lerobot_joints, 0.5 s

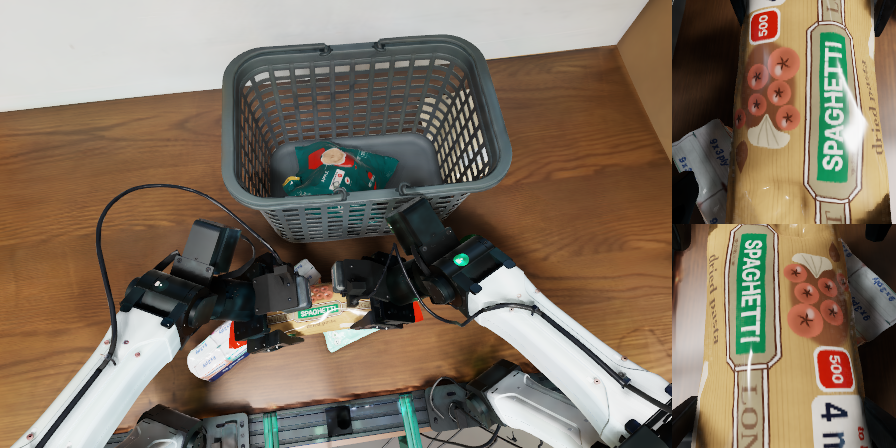R joints 27 68 44 -44 -36 -52, 174 -50 142, 1 65 -76, 100 -4 -2, 72. L joints -27 69 45 -45 36 56, 179 53 143, 0 -66 -75, -100 -1 0, 103. Camera 21 -1 830, 39 -5 -92, -13 -99 0
{"right_j1.pos": 26.7, "right_j2.pos": 68.1, "right_j3.pos": 43.5, "right_j4.pos": -43.6, "right_j5.pos": -35.7, "right_j6.pos": -52.3, "right_grip.pos": 65, "left_j1.pos": -26.8, "left_j2.pos": 69.3, "left_j3.pos": 44.5, "left_j4.pos": -44.7, "left_j5.pos": 36.2, "left_j6.pos": 55.8, "left_grip.pos": 94}

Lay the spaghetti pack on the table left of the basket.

{"right_j1.pos": 26.7, "right_j2.pos": 68.0, "right_j3.pos": 43.5, "right_j4.pos": -43.6, "right_j5.pos": -35.5, "right_j6.pos": -52.4, "right_grip.pos": 30, "left_j1.pos": -26.9, "left_j2.pos": 69.7, "left_j3.pos": 43.5, "left_j4.pos": -44.5, "left_j5.pos": 35.6, "left_j6.pos": 55.0, "left_grip.pos": 32}
